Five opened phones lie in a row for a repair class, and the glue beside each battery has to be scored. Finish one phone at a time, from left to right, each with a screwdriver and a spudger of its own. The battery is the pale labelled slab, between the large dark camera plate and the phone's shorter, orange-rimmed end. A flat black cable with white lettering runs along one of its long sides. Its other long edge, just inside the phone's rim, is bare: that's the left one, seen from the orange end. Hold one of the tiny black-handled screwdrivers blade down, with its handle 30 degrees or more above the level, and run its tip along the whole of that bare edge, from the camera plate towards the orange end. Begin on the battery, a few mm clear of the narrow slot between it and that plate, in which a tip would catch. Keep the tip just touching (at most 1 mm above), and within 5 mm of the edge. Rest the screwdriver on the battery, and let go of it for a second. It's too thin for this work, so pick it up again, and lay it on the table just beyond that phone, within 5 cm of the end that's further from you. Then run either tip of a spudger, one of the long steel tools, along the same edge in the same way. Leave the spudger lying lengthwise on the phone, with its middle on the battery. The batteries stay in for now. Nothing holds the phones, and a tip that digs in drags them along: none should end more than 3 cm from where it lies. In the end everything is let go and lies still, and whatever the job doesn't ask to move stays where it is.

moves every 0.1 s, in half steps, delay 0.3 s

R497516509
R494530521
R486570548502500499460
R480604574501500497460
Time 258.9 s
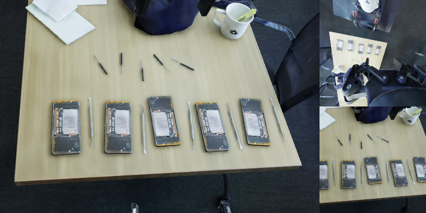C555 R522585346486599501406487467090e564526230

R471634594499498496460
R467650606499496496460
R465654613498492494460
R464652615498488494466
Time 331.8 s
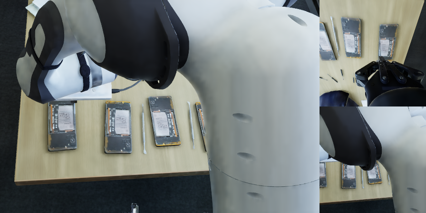C555 R484699383499600505401500484004e519546315

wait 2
R498500501
hold
R499500503
R501500504
R501500504
R499500506
R499500506
R499500506
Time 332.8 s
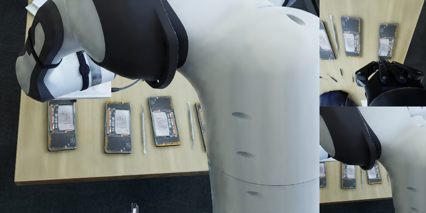C555 R483699384499600505401500483004e519547316

hold
hold
R499500503
R499500503
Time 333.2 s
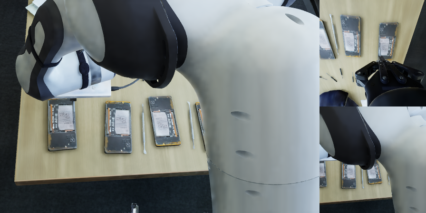C555 R483699385499600505401500483004e519547316

R501500504
R501500504
R501500504
R499500506
R498500504
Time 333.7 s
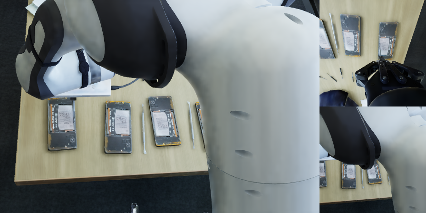C555 R483699385499600505401500483004e519547316

R498500504
hold
R499500503
R499500503
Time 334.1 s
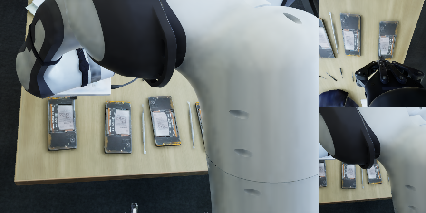C555 R483699386499600505401500483004e519547316

R501500504
R501500504
R501500504
R501500504
R498500504
R498500504
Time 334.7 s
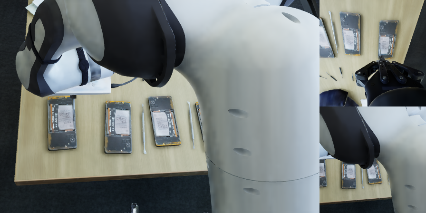C555 R483699387499600505401500483004e519548317

R498500504
hold
R499500503
R501500504
